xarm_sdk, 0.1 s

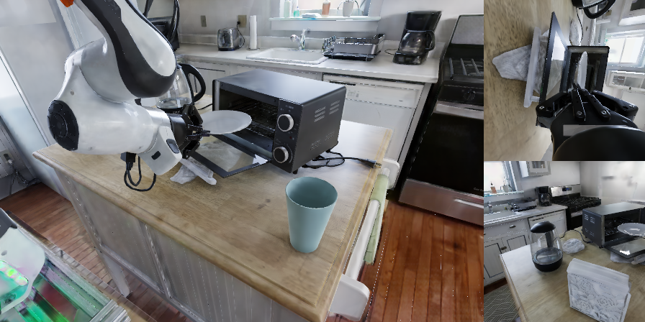R 449 -166 131, 90 3 -43, 43 3 90, 4. Camera -9 -562 415, 72 45 -53, 51 -86 -4
arm.set_servo_cartesian([448.7, -166.0, 131.4, 115.6, 0.7, 92.4])
arm.set_gripper_position(36)

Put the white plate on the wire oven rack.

arm.set_servo_cartesian([489.1, -184.3, 125.9, 115.5, 0.2, 91.4])
arm.set_gripper_position(0)
